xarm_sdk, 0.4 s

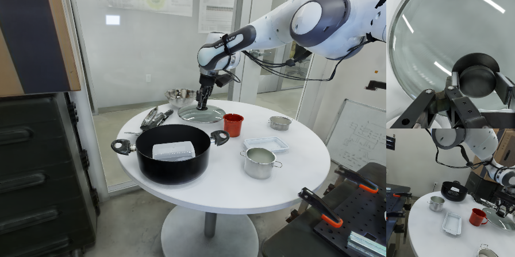R 831 -42 82, 15 6 -99, -43 90 -1, 44. Camera 39 552 446, 74 -50 -45, -56 -83 2
arm.set_servo_cartesian([831.4, -41.6, 82.1, -179.3, 9.5, -154.3])
arm.set_gripper_position(458)

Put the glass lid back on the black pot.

arm.set_servo_cartesian([827.3, -42.6, 97.5, -179.8, 9.1, -154.6])
arm.set_gripper_position(47)
